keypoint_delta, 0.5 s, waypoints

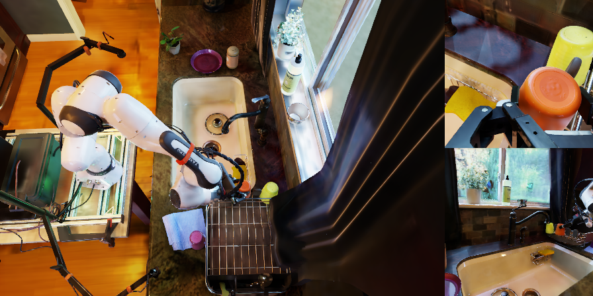R 107 1145 401, 75 58 33, 47 -11 -88, 63. Camera 1284, 1 89 46, 100 -2 0

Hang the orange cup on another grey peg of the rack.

R502504499518492470482501540
